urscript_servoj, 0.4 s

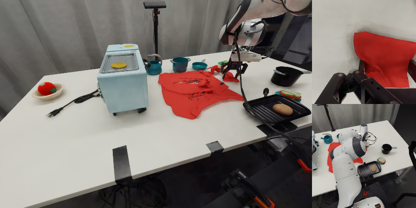R joints -6 59 -31 -77 35 128 -11, 647 -345 9, 1 0 -100, 56 83 1, 71. Camera 159 382 404, 72 -30 -62, -41 -91 -3
servoj([-0.1006, 1.0329, -0.5347, -1.3433, 0.6104, 2.2357, -0.1875])
rq_move(51)

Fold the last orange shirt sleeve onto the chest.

servoj([-0.0936, 1.0317, -0.5445, -1.3462, 0.6044, 2.2269, -0.1830])
rq_move(110)
